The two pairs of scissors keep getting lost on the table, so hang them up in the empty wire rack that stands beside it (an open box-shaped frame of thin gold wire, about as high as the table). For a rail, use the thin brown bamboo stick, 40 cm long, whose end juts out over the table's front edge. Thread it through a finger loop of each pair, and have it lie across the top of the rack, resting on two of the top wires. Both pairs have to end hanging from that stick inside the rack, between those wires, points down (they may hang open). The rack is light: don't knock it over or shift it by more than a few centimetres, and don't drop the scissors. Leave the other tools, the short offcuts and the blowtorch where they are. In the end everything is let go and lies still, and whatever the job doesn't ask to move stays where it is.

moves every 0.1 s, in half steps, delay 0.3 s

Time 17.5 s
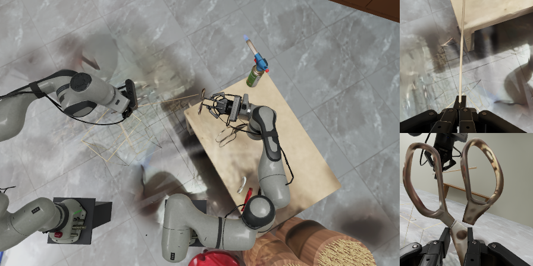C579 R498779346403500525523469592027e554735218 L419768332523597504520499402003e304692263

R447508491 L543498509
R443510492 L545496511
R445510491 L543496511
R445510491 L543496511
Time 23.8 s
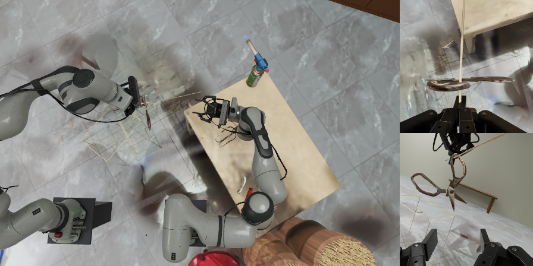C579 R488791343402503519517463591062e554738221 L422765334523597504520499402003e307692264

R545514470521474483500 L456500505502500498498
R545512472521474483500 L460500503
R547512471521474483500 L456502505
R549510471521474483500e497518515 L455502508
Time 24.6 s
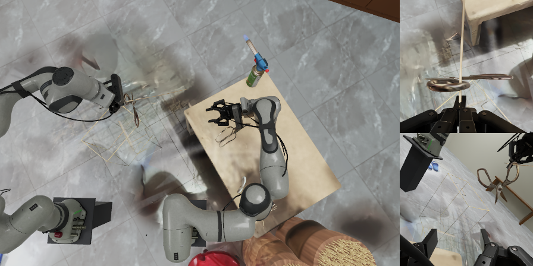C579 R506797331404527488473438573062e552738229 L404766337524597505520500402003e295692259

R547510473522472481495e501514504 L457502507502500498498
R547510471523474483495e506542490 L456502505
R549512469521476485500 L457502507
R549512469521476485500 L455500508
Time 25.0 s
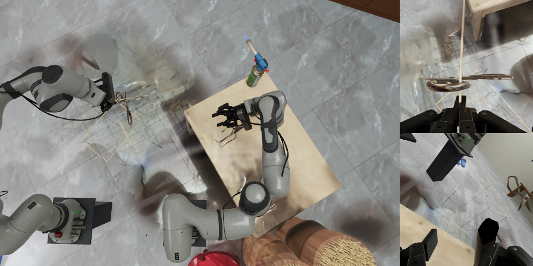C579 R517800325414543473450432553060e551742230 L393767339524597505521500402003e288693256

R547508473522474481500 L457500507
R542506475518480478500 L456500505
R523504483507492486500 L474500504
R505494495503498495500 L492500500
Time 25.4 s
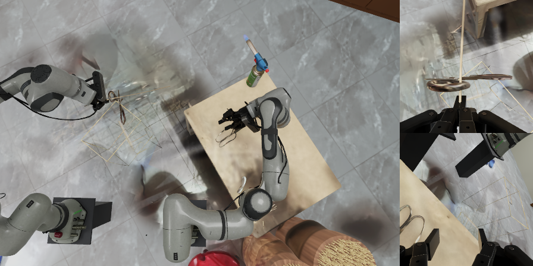C579 R527803318425557467434432531057e552753228 L384768341525597505521500402003e283694253

R498492500 L504498499
R498496500
R498496500
R498496500
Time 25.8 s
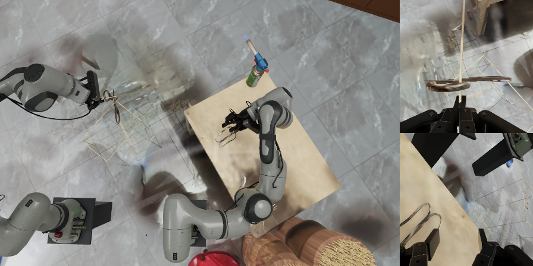C579 R530804316430563467429435527057e552760227 L381768341525597505520500402003e280694252

hold
hold
hold
hold
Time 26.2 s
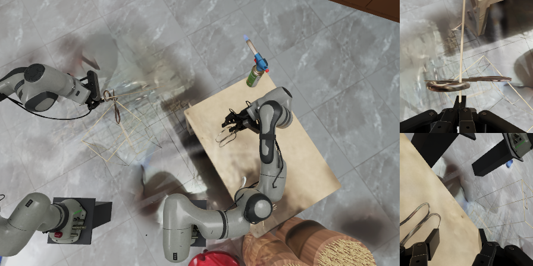C579 R530804316430563467429435527057e552760227 L381768342525597505521500402003e281694252

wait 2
R498500502500500498500e500496502
R490500512499500494500e501484506
R479504525499502486500e500468510
R465508536498502480500e501452512
R457514540497504476500e499438515
R456522540496508474500e497428515
R455530536498510470500e493418514
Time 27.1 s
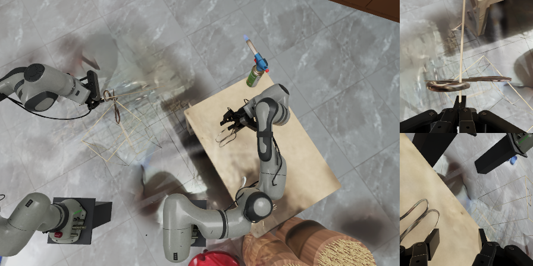C579 R526805321435569467424441528057e552753229 L381768342525597505520500402003e280695252

R457540528499510467500e488408511
R466548522499514467500e480402512
R481556514499518467500e472398514
R497558505499522467500e464396512
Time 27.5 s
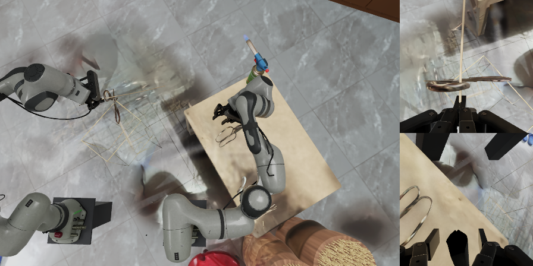C579 R517810329449580468415459534057e550738232 L381768342525597505520500402003e280695252

R515556495501524467500e457396509
R534548488503528467500e450396505
R554538484507530468500e445402500
R566526482510530469500e442408496
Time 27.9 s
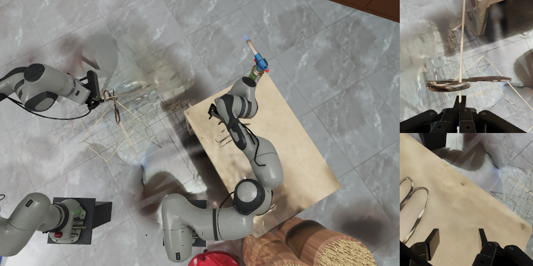C579 R517822330466590475414481547057e543718234 L381768342525597505520500402003e280695252

R573510478510530471500e440416495
R577498479513530473500e439426493
R576486482513528477500e441436490
R568482481514524479500e448448489
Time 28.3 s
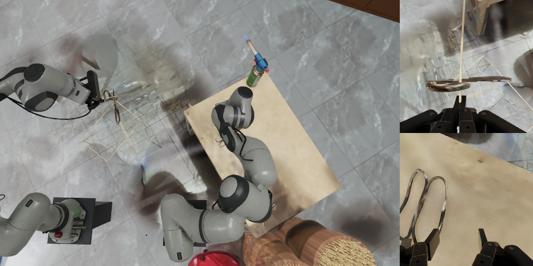C579 R529827327481597485423495563057e534701234 L381768342525597505520500402003e280695252

R556480484513520483500e457460491
R538484488510514488500e468472493
R521492491505508493500e481484498
R506498499e492496502
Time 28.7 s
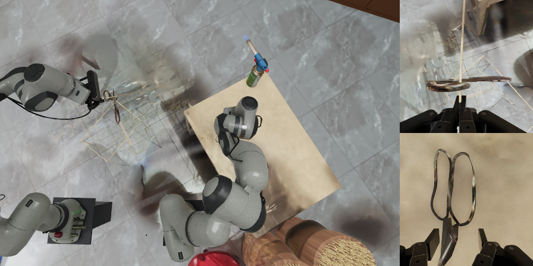C579 R547823323497600498438500578057e523689232 L381768342525597505520500402003e280695252

R494502501
R496502501
hold
hold
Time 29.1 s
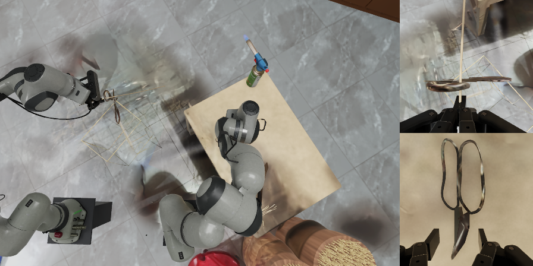C579 R550821323500600500441500580057e519686231 L381768342525597505520500402003e280695252

R496502501
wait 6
R500522498500500502493
R500540498500502502493
R500538500
R502528502
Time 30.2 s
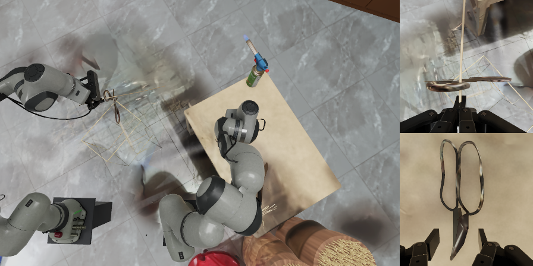C579 R549822322500600500440500580055e520686231 L381768342525597505520500402003e280695252

R502520502
R500526502
R501524504
R502512502
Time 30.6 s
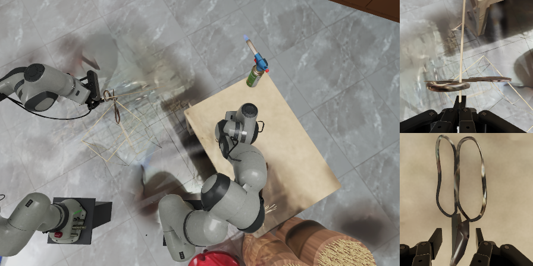C579 R549829322499600500441500581049e523689233 L381768342525597505520500402003e280695252

R502508502
R502512502
R502516502
R502512502
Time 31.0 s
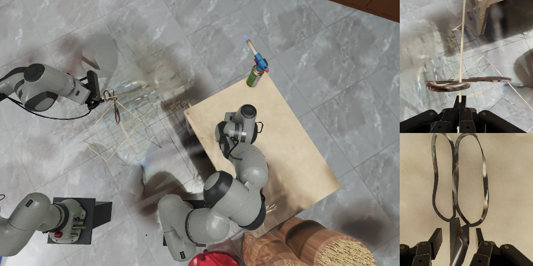C579 R549833322499600500441500581049e525691235 L381768342525597505520500402003e280695252

R502506502
R500506502
R500506502500500500460
R500504502500500500460
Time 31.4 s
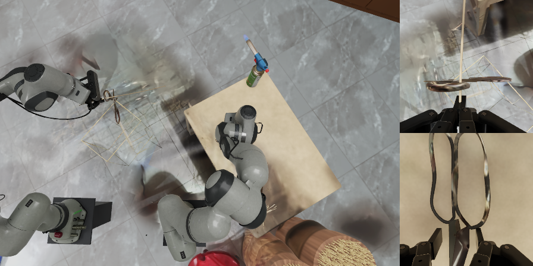C579 R549835322499600500441500581050e525693235 L381768342525597505520500402003e280695252

R502500502500500500460
R500500500500500500465
R498502500500500500469
R498502500500500500469
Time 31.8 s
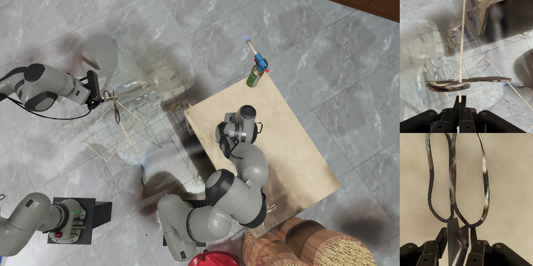C579 R549836322499600500441500581033e526693236 L381768342525597505520500402003e280695252

R500502500500500500469
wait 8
R498456500
R496412501498502502490
R476398503495508513490
R454426506492512522490
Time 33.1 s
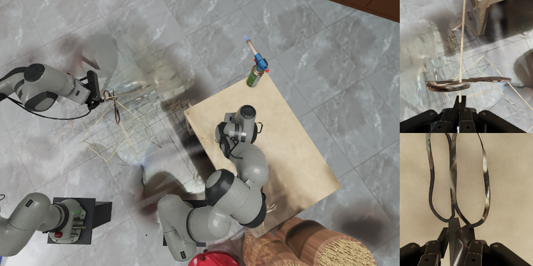C579 R549835322499600500441500581031e525692235 L381768342525597505520500402003e280695252

R438464517493514532490
R441470519493516534490
R437464522492516537490
R437464522491516535490
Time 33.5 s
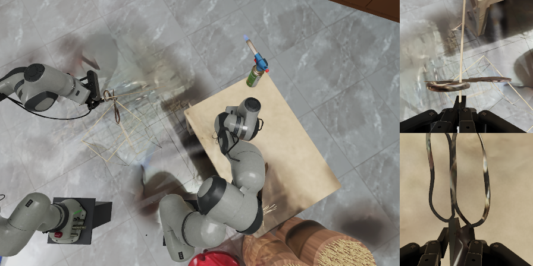C579 R543820324489599497447497585031e521687231 L381768342525597505520500402003e280695252

R435464520491516535490
R437464520491516535490
R437462520491518535490
R437462522491518535490
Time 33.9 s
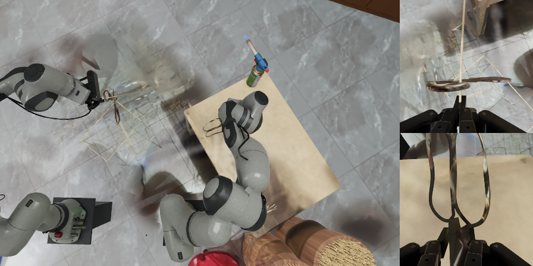C579 R530815328464593494460491591031e525691232 L381768342525597505520500402003e280695252

R435462522491516535490
R435462520491516535490
R437462522493518534490
R437462522493518534490
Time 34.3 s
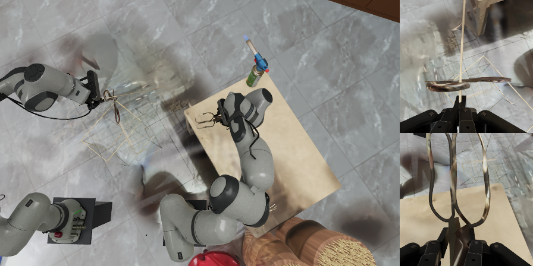C579 R517809332442581494475489596031e529695233 L381768342525597505520500402003e280695252

R437462520491516535490
R437462522491516535490
R440460523493518534490
R439460521493518534490
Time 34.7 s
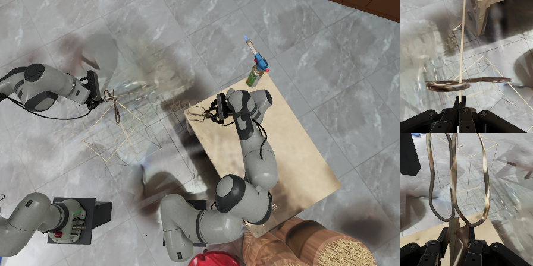C579 R503803336424564498490492599031e534700234 L381768342525597505520500402003e280695252

R437460520493518534490
R435462522493518532490
R437462522493518532490
R439460521493518534490
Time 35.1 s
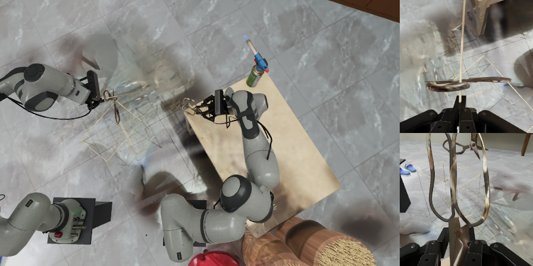C579 R489796340409541505505499600031e538706234 L381768342525597505520500402003e280695252

R445464520493518532490
R454470516495514526490
R462472512496512519490
R480478511499506513490
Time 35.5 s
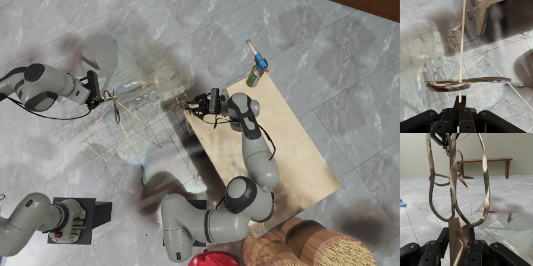C579 R477790344403522514516507598031e541711233 L381768342525597505520500402003e280695252

R485482507500506510490
R485480507500506510490
R481480508498506511490
R485484505500506508490
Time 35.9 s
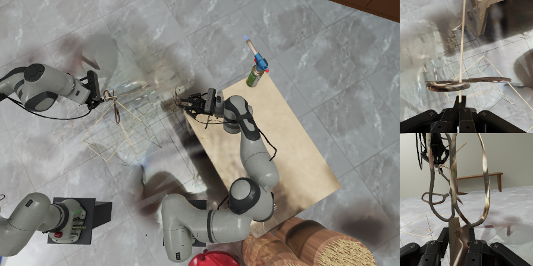C579 R470787347403510520521513597031e543715233 L381768342525597505520500402003e280695252

R489484506500506508490
R489484506500506508490
R489484504502504508490
R489484506502504508490
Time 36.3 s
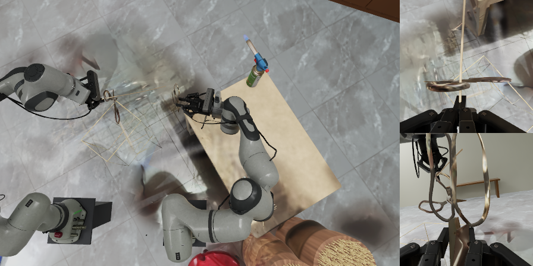C579 R467785348403505524524517596031e544716232 L381768342525597505520500402003e280695252

R495486503501502506490
R498488502
R502488502
R502490502
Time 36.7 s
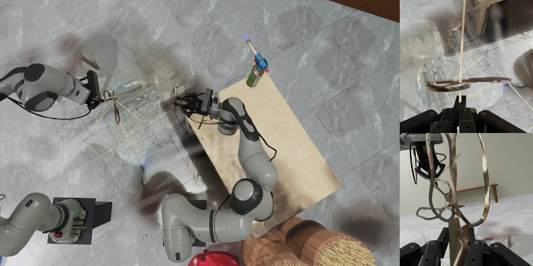C579 R464784348403500526525519595031e545718232 L381768342525597505520500402003e280695252

R504490501
R502492502
R500496500
hold
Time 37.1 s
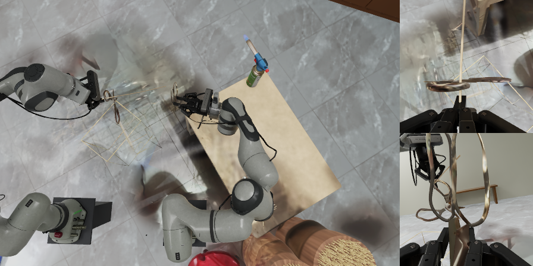C579 R465784349403500526525518595031e545718232 L381768342525597505520500402003e280695252

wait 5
R483498498
R466498495
R451500492
R452502494
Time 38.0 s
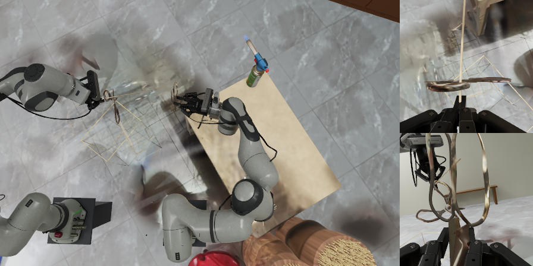C579 R464783349403499526525518595031e545718232 L381768342525597505520500402003e280695252

R456504493 L513500501
R456504493 L523498503
R449504493 L538496506
R447504491 L543496509
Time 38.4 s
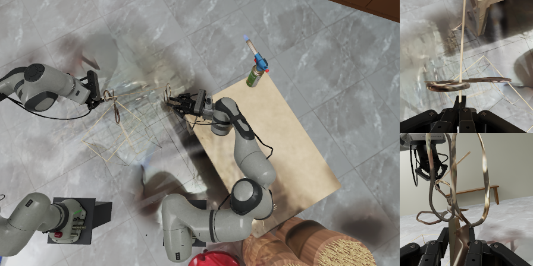C579 R455783347403500526525518595031e544717233 L381768342525597505520500402003e281695253

R447506491 L543496511
R447506493 L543496511
R447506493 L543494509
R445504493 L543494509
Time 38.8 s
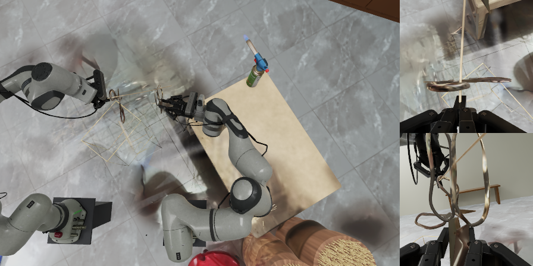C579 R443784344403500525525518595031e543718235 L390767343525597505520500402003e286695257

R469502497 L524496505
R473500498 L520498506
R475500497 L517498504
R464502495 L528496506
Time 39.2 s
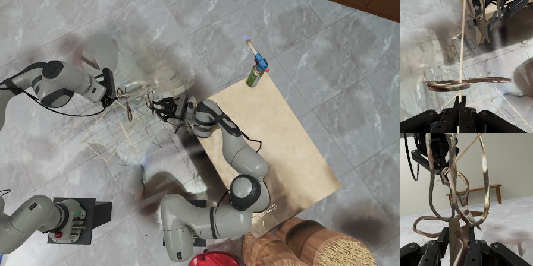C579 R434786343403500525525518595031e543720238 L398766344525597506520500402003e291695260

R477502499 L521496504
R486498501 L509498504
R490498500 L507498503
R483500498 L511498502
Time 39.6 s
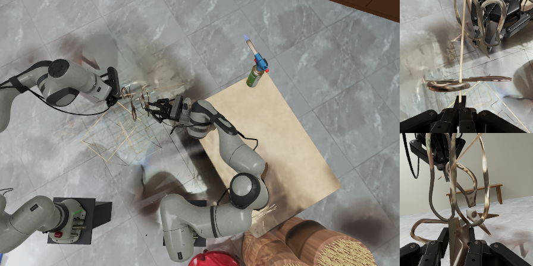C579 R428787342403500525525518595031e543721240 L403766345525597505520500402003e295695263

R484500499 L515496503
R486500501 L511498504
R486500501 L509498504
R485500499 L509498502
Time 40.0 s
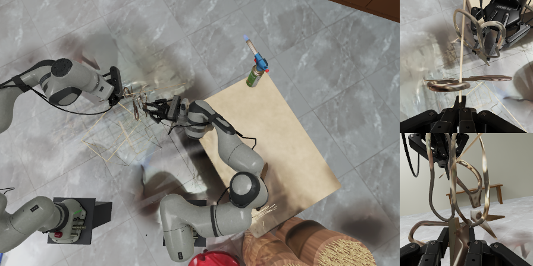C579 R425787341403500526525518595031e543722241 L405766345525597505520500402003e297695264

R490498500 L504498501
R498496502
R501496504
hold
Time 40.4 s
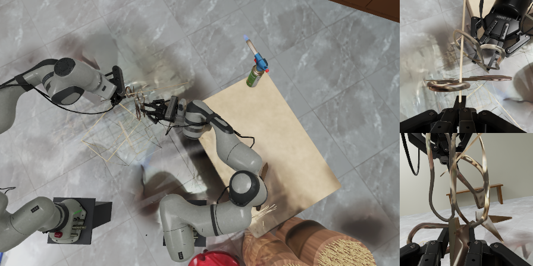C579 R423787340403500526525518595031e542723242 L407765346525597505520500402003e299696265

hold
hold
hold
hold
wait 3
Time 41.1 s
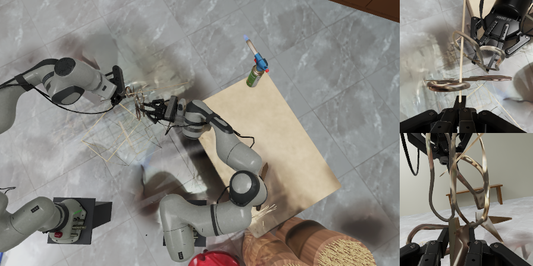C579 R423787341403500526525518595031e542723242 L407765346525597505520500402003e299696265

R502506498
R502512498
R502518498
R502514498
R500514500
R500514500
R500510500500500500522
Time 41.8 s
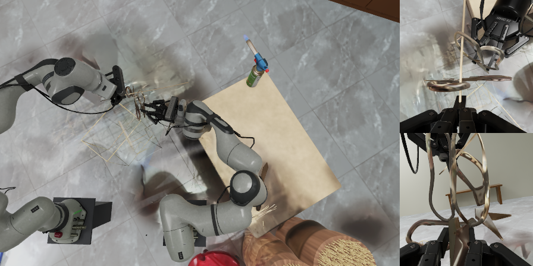C579 R423789341404500526526518595031e543725242 L407765346525597505520500402003e299696265

R500504500500500500522
R500500500500500500522
R500500500500500500514
hold
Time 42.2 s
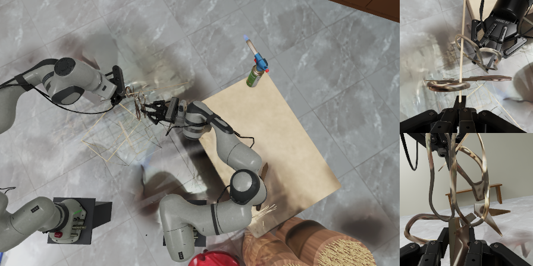C579 R423791341404500526526518595035e543726242 L407765346525597505520500402003e299696264

hold
hold
hold
hold
